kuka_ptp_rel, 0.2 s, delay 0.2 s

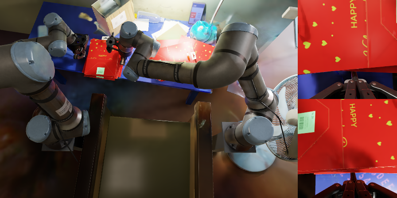R joints -25 -130 -84 -46 93 -16, 428 151 197, 4 20 -98, 99 -17 0, 0. L joints -79 -102 -125 -47 79 111, 465 380 182, -4 -20 -98, -99 17 0, 0. Camera -155 -7 1258, 31 1 -95, 1 -100 0

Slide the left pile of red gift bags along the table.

R: PTP_REL {A1 2.22, A2 -1.00, A3 1.69, A4 -0.51, A5 -1.92, A6 9.90}
L: PTP_REL {A1 -0.13, A2 -2.18, A3 3.61, A4 -2.59, A5 1.24, A6 7.69}
